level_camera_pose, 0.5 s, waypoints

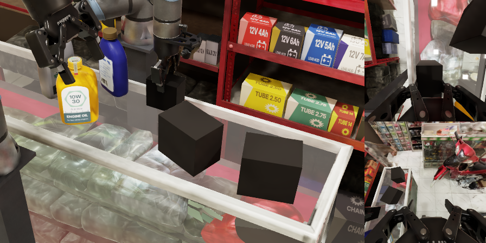R -150 462 736, 43 88 -20, -43 0 -90, 87. L -20 806 1224, -1 100 0, -44 0 -90, 58. Camera 894, 2 61 79, 100 -3 0
R463616434543588480457500410087 L495702556499600500456500410058

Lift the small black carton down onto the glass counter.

L495703557499600500456500410019
